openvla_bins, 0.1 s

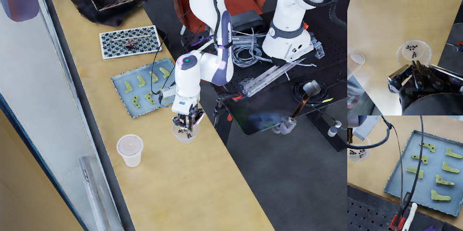R 63 56 1403, 7 70 72, 92 -32 23, 10. Camera 1241, 0 -58 -82

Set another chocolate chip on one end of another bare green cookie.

129 131 132 127 128 129 29
